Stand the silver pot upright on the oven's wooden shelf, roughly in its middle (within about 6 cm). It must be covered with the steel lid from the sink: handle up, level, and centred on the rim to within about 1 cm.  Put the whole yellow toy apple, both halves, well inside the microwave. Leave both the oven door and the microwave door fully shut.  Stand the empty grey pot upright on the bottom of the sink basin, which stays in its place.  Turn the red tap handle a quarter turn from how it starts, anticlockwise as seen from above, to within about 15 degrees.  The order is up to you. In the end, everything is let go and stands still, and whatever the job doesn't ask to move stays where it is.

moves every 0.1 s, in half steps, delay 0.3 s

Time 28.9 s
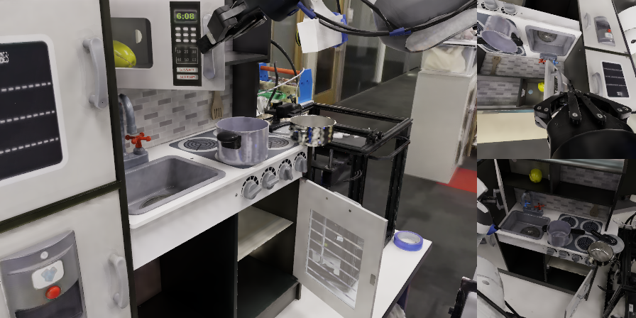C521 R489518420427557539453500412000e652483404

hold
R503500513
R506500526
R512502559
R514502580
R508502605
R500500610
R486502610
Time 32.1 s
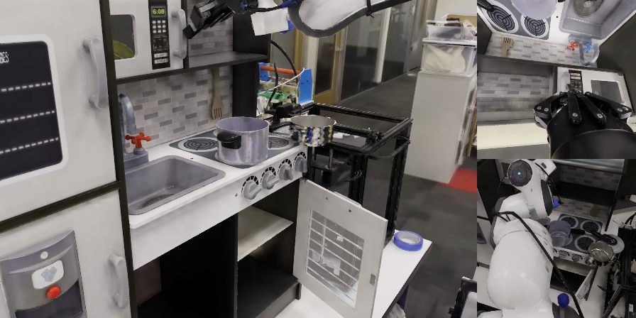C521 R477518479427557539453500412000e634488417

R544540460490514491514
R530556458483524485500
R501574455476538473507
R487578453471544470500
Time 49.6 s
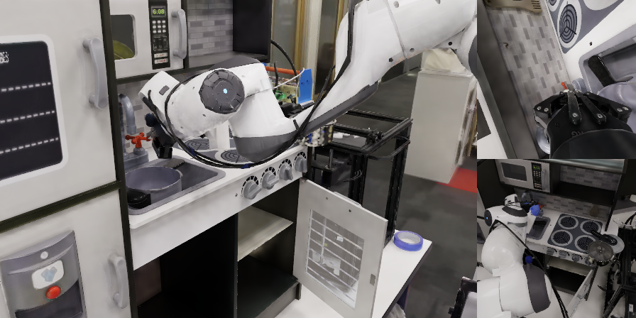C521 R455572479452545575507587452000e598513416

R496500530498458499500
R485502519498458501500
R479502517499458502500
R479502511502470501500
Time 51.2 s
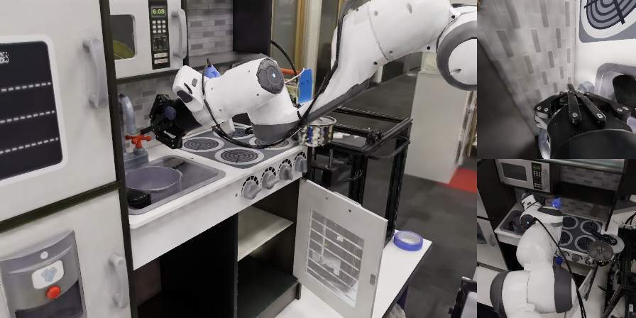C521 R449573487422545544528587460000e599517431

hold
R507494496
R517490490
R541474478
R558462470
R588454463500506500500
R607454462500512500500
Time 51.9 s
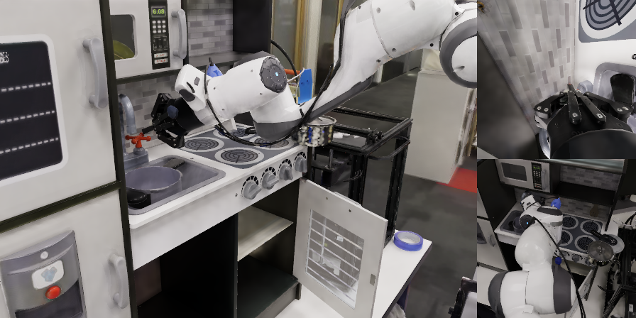C521 R451571486422545544528587460000e601514429

R629468472504526499514
R635478482506536500508
R641496491506542500513
R640496495508542500500
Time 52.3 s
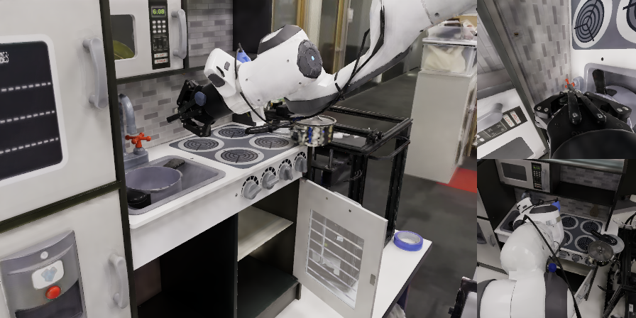C521 R469562479424545548525587459001e614500421

R640502512514538502513
R636510519518534503508
R626524539526526505506
R619528552532520504500
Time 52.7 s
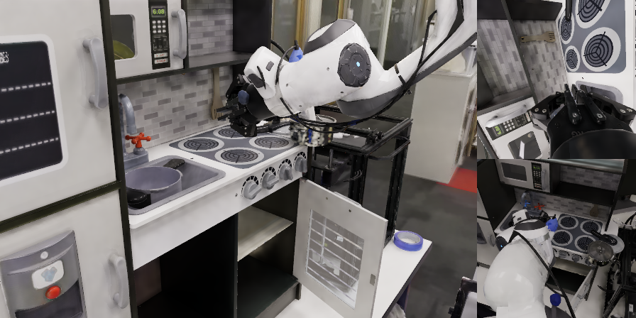C521 R497560479441541570513590458015e636487414

R605536558536514503500
R594536560536510503500
R572528550530506504500
R557526542524504502500
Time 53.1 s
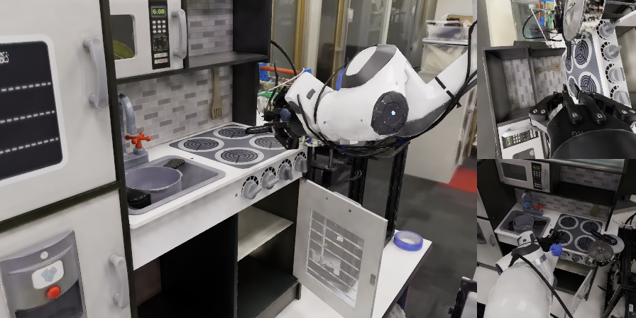C521 R523565488455524586504597475022e648484413

R532514527515502500500
R520510518510502501500
R507500506
hold
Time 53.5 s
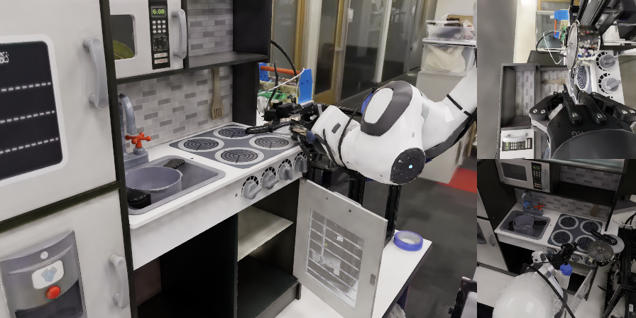C521 R538571498459506591502600494022e647484414

hold
hold
hold
hold
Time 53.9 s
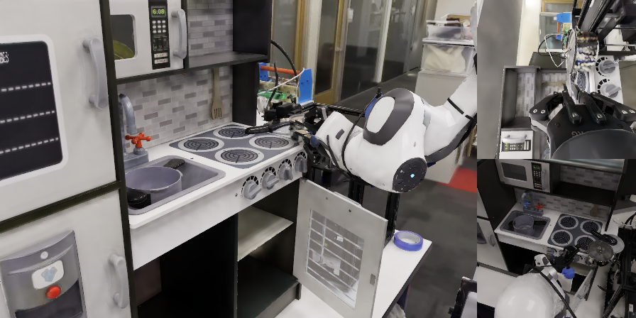C521 R540572499459504591501600497022e646485414

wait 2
R497508510
R495516519
R488528536
R484534545
R481522551
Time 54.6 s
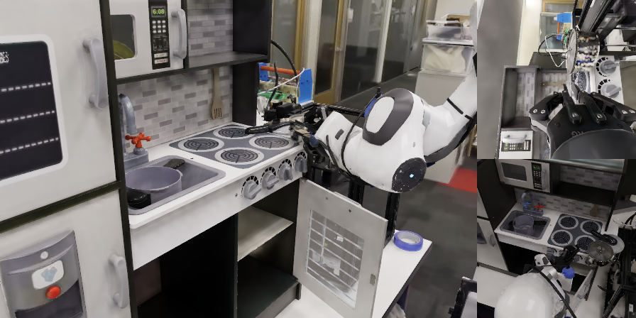C521 R539572500460503591501600497022e644485414

R479508550
R482500539
R488502530
R492504514500500500478
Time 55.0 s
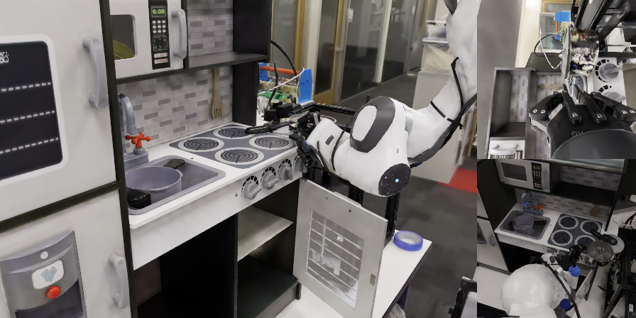C521 R537577509460503591501600497022e636487416

R496502507500500500478
R499502502498500499481
R499500502498500499491
R499500502500500500495
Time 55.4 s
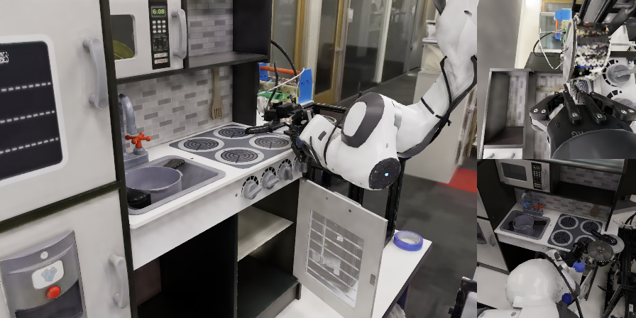C521 R534577514460503591501600497013e633488418

R502500501500500500495
R500500500500500500495
hold
R501492498502500501495
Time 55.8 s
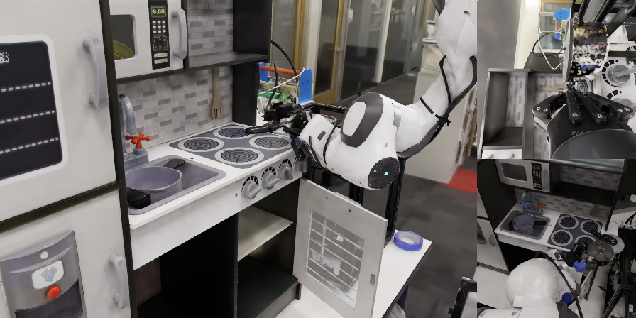C521 R534577514460504591501600497005e633488418

R501484496
R504474485506498502495
R504470476506496502495
R504482452506494502495
R500494436502492501495
R501500409502490501495
R504500396499488502495
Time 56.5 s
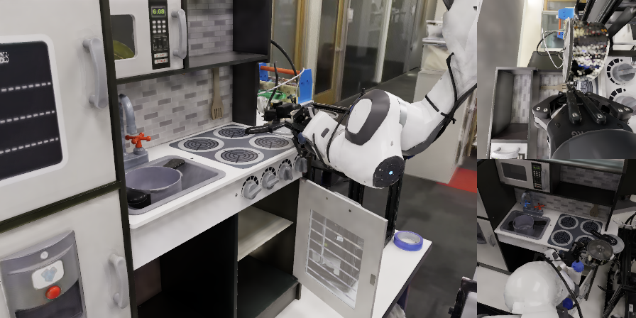C521 R535573511458501591501600499004e637487417

R507500380502486501495
R506500375502486501495
R505512392502488501495
R503522410500488500495
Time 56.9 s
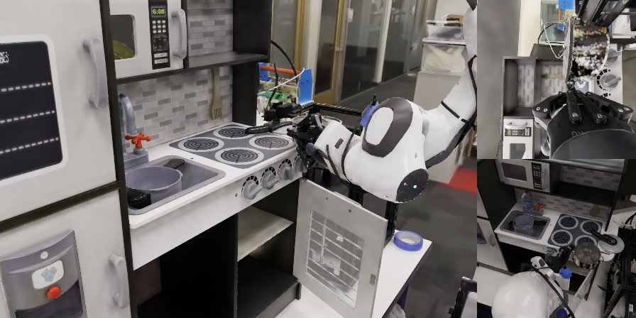C521 R534574492450501587500600500004e643485413

R502548436500490500495
R501562451502490501495
R498594468501490502495
R495612478501488502495
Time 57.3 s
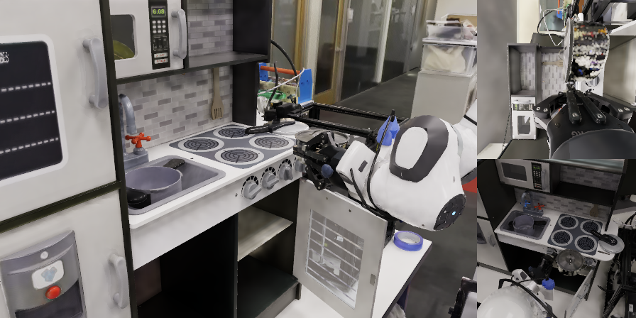C521 R535578470442501581501600499004e646485410

R495630486502488501495
R491632485501488502495
R490630483501488502495
R491624485501488502495
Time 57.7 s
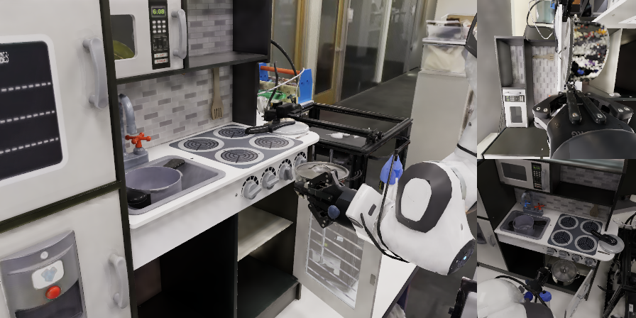C521 R536598464436501577501600500004e629490407

R489602493499490502495
R486586498499492502495
R476556512500494500495
R471540523
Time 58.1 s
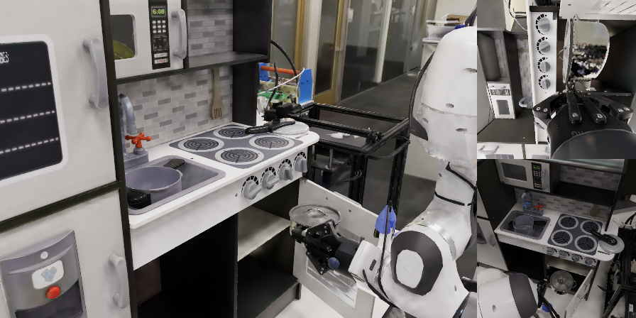C521 R535625461430500571500600500004e604507405

R463518538
R458508541
R467504531
R480504520
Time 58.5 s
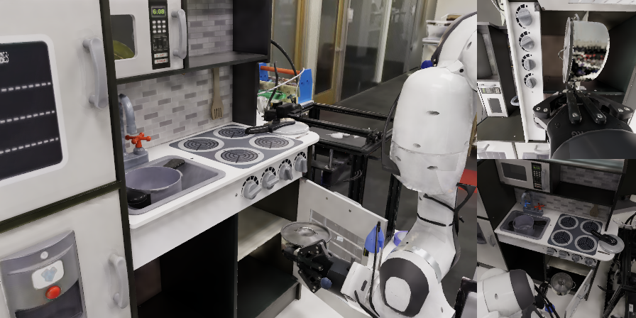C521 R530636464427500569500600500004e594518405

R495504505
hold
hold
hold
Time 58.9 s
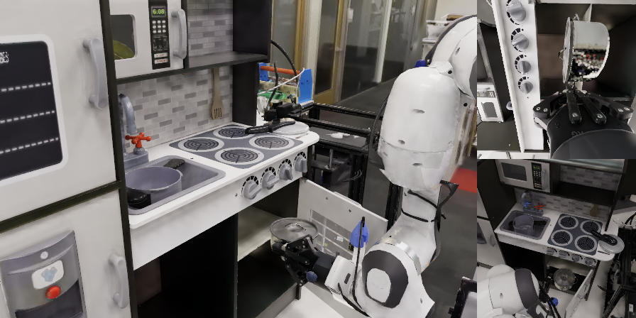C521 R525637470427500569500600500004e593519408

R492500506
R484500512
R467502531499498498495
R456504542
R439504560495498497495
R427504566495498495495
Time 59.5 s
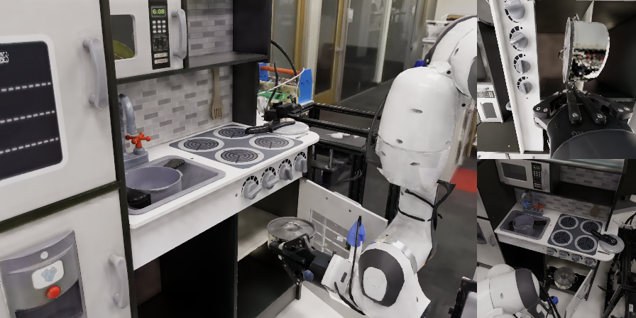C521 R523637471427500568500600500004e593520409

R420504570495498495495
R422504570495500495495
R435508558495500495495
R444506547495498497495
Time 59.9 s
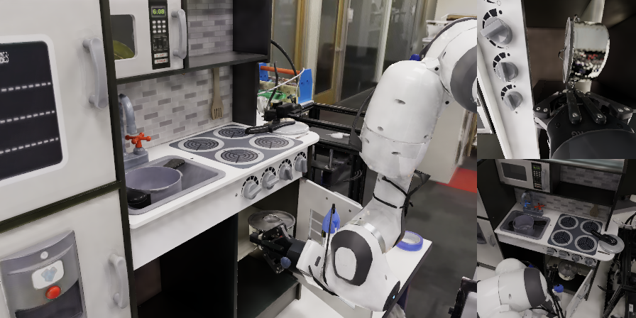C521 R510637483426504567503600497004e592522414

R463510532e488524499
R476516523499500498495e486526492
R485518511
R488512505499500498495
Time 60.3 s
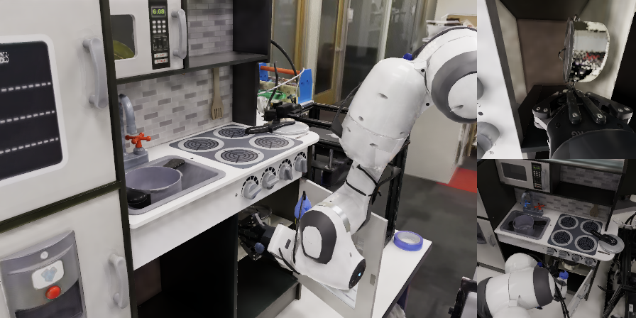C521 R498638494426508567506600494004e590526420

R496506509499500498520
R498504506498500499520
R498502501500500500519e496506484
R500504500498500499509e494506484
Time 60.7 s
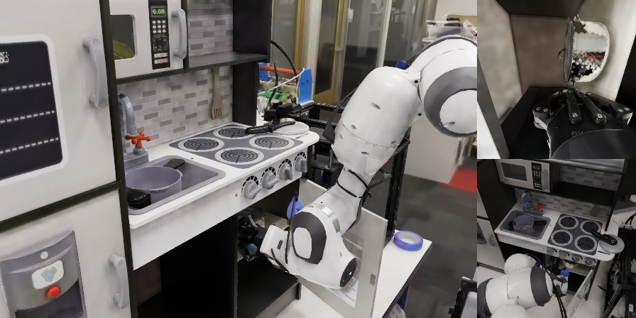C521 R495641497426510566508600494005e588530419

hold
hold
R503500503
hold
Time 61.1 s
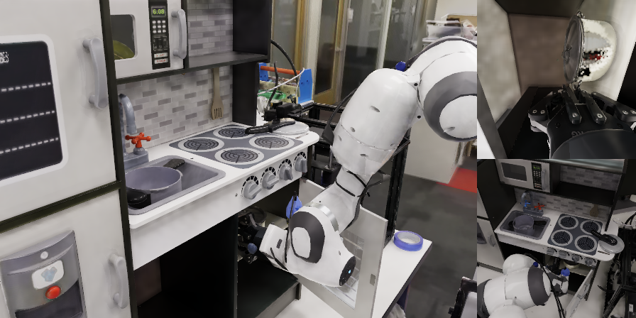C521 R494641497426511566508599493025e587531418

hold
hold
hold
hold
